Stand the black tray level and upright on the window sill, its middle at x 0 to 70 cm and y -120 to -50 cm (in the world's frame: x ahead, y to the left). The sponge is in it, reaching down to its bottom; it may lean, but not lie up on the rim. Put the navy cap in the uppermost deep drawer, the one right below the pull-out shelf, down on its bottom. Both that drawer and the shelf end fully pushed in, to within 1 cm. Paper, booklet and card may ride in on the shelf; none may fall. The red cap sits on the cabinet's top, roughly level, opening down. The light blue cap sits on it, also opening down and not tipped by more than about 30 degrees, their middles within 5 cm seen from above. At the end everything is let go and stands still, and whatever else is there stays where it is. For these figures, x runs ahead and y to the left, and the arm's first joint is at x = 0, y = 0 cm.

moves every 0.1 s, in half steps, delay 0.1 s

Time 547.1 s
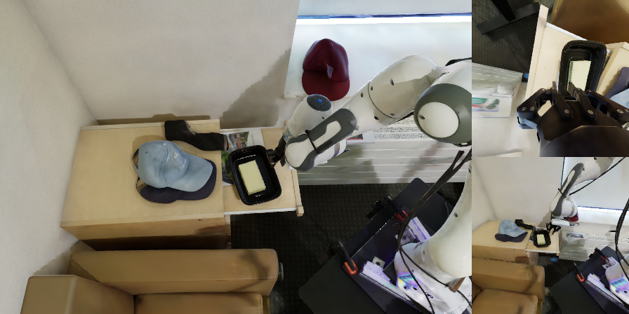C563 R536792388477597494407476473037e606640349

hold
hold
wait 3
R494518499
R488536498498498500500
R486548498
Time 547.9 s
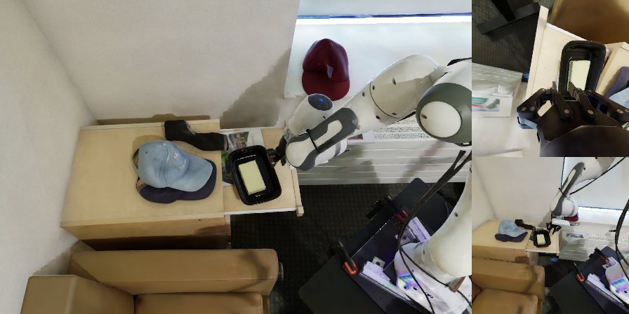C563 R536791388477597494407476473037e606640349

R482556500
R477560505
R475560509
R476560511
R478560513
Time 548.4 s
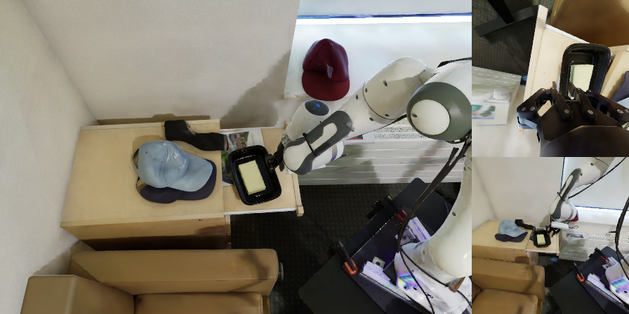C563 R535798385477597491407475473037e604644352

R484548516
R488536517506498499500
R489526519506498499500
R492518517506498499500
R492516517506498499462
